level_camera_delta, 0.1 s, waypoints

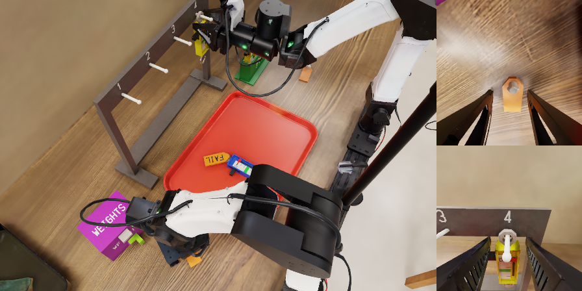R -38 514 664, -87 -2 49, 49 -2 87, 55. L -77 780 177, 0 100 -1, 86 1 51, 53. Camera 794, 0 86 51, 100 0 0

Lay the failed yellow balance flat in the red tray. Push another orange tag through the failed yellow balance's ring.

R497507500499500497501 L502502501501500499501
